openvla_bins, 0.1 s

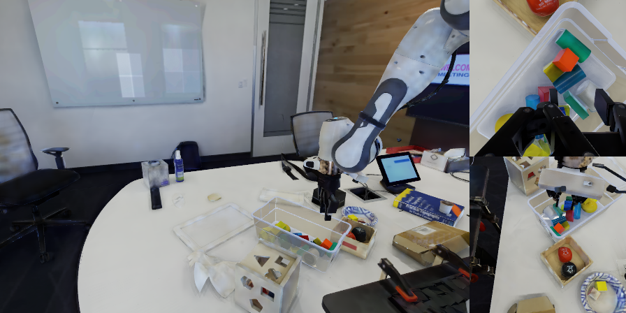R 328 206 893, 4 94 34, -1 34 -94, 46. Camera 662, 1 -94 -35

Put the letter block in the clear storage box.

128 128 128 128 128 128 132
